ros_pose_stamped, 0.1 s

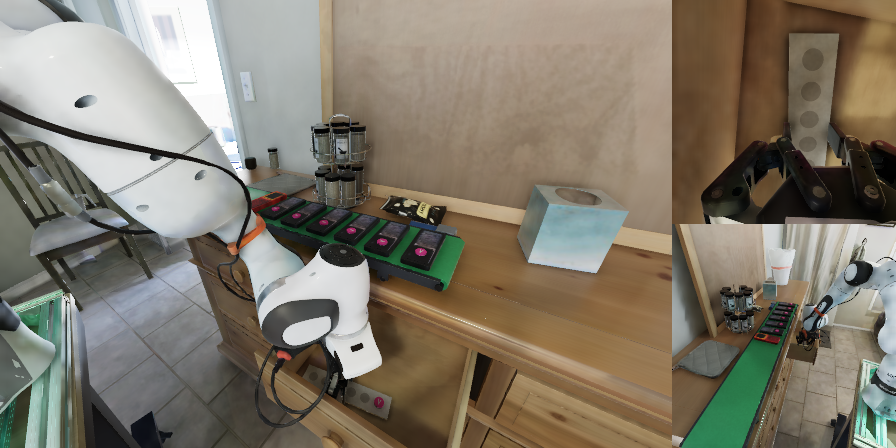R 473 -367 -235, -1 1 -100, 91 41 -1, 44. Camera 250 -611 335, 59 66 -47, 73 -68 -4
pose: {position: {x: 0.4729, y: -0.3669, z: -0.2353}, orientation: {x: -0.544, y: -0.839, z: -0.002, w: 0.009}}
gripper: {position: 0.0437}

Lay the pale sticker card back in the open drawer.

pose: {position: {x: 0.4758, y: -0.3694, z: -0.2375}, orientation: {x: -0.544, y: -0.839, z: -0.002, w: 0.004}}
gripper: {position: 0.0582}
